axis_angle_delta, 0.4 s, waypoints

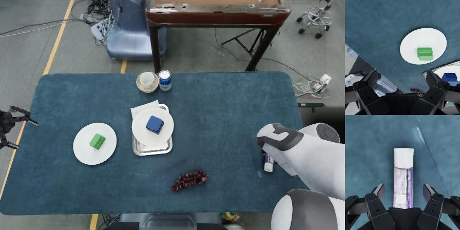R 410 -477 44, 0 -1 -100, 30 96 -1, 66. L 428 507 241, -21 -46 -86, 91 -42 0, 85. Camera 247 -27 884, 39 1 -92, 2 -100 0

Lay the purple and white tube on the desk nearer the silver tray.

right position: -0.1 0.0 -2.2; rotation: 0.18 -0.44 -0.88 0.6; gripper: 6.6
left position: 0.0 0.0 0.0; rotation: -0.91 0.06 0.42 0.1
